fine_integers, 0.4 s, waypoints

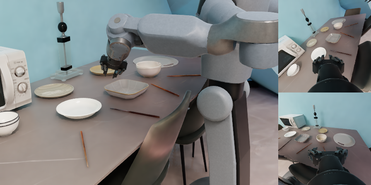R 297 -449 266, 75 31 -59, 38 -93 -1, 103. L 306 392 222, 61 -42 -67, -74 -61 -29, 26. Camera -386 1129 541, 56 -75 -36, -80 -60 0
29653,-44949,26620,-26012,-5015,-13185,10320,30634,39169,22185,24475,-13512,12356,2584

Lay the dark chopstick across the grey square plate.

29653,-44949,26620,-26012,-5015,-13185,10320,30718,34611,18159,20734,-21133,9741,2454
